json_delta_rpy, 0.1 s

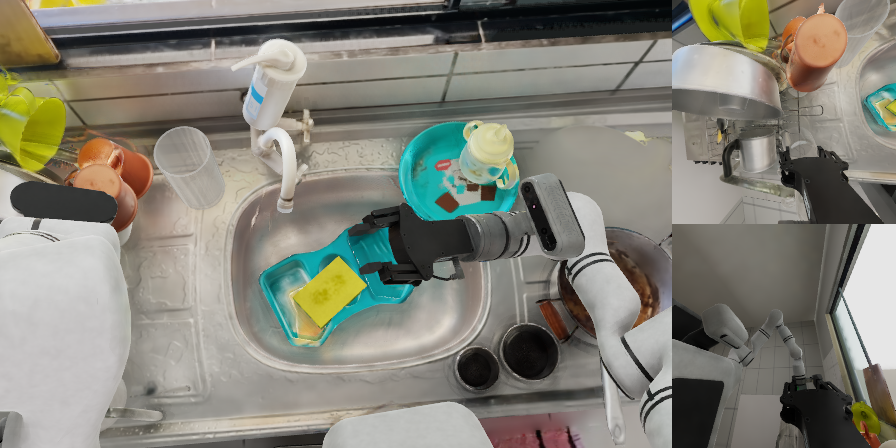R 290 10 333, -17 86 49, 98 18 3, 38. L 277 377 168, 5 32 -95, -12 -94 -32, 60. Camera 107 58 928, 34 -3 -94, -8 -100 0

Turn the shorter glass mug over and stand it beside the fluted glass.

{"left": {"position": {"x": 1.6, "y": 0.2, "z": 2.4}, "grip": 0.71}}
